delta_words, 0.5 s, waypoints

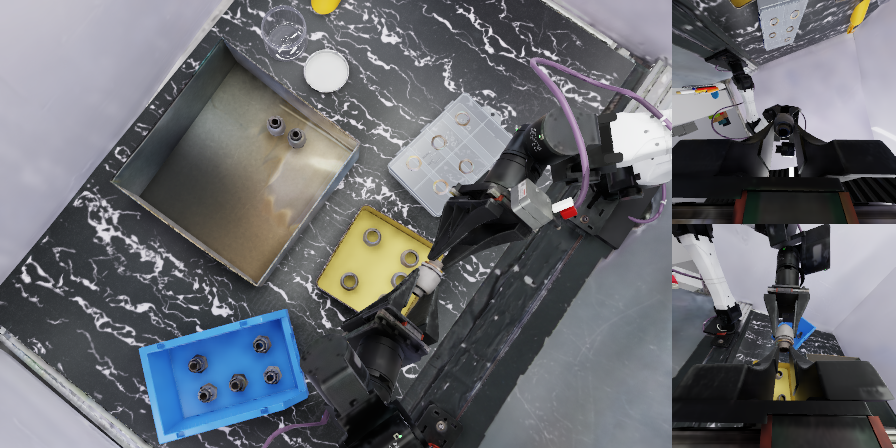R 142 724 57, -57 -7 -82, -76 -35 55, 18. L 108 731 18, 34 59 73, -74 -31 59, 31. Camera 1027, 0 99 14, 100 0 0

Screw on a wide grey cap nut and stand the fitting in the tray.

R left 3 up 2 away 3 tipnear 9 ccw 1 tipright 13 close 18 L left 1 tipaway 0 close 31
